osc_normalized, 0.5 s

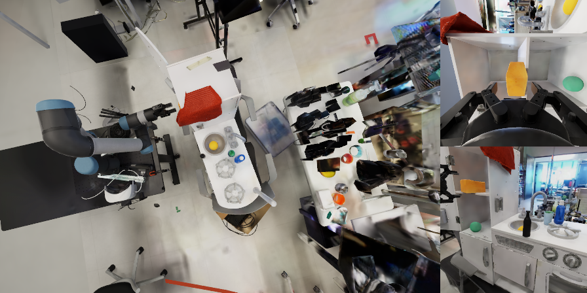R 586 220 281, 99 14 -2, -2 0 -100, 80. Camera 787 -155 1200, 2 11 -99, 98 -20 0

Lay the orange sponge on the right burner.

[0.119, 0.017, 0.001, 0.003, 0.001, 0.003, -1.00]
